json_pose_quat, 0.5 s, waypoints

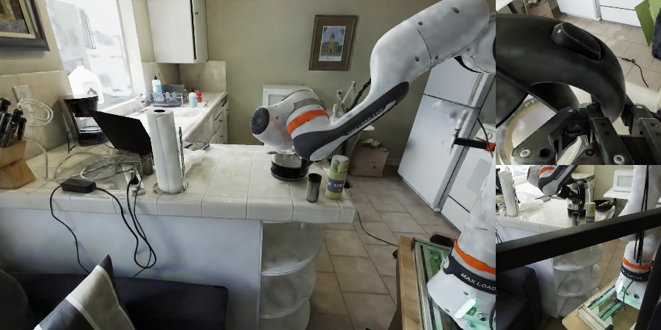R 477 -125 721, -24 -82 -51, -87 42 -26, 25. Camera 294 680 1045, 45 -79 -42, -87 -50 1
{"arm": {"position": [0.477, -0.125, 0.721], "rotation": [0.343, 0.408, -0.769, 0.354], "gripper": 0.025}}

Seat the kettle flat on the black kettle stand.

{"arm": {"position": [0.482, -0.127, 0.707], "rotation": [0.348, 0.408, -0.765, 0.356], "gripper": 0.000}}
